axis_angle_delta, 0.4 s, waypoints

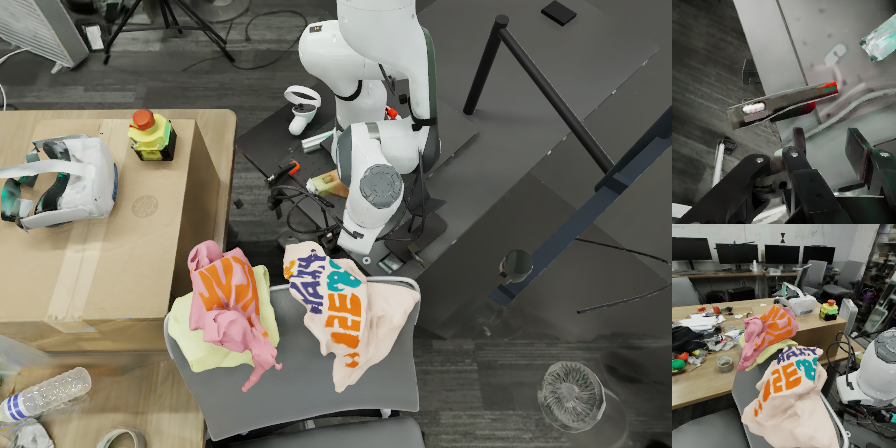R 166 181 90, -10 -25 -96, -96 28 3, 31. Camera 524 535 1093, -29 -35 -89, -76 65 0

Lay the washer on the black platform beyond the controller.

position: 1.0 4.8 -5.4; rotation: 0.48 -0.13 0.87 19.8; gripper: 3.1
